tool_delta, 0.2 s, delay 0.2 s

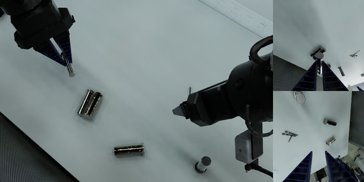R 88 560 225, -42 90 13, -82 -32 -47, 33. L -155 612 363, 31 92 -23, 89 -20 40, 13. Camera 717, 0 91 42, 100 0 0

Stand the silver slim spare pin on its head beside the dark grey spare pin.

R453509494487478522501 L468551491477487474487
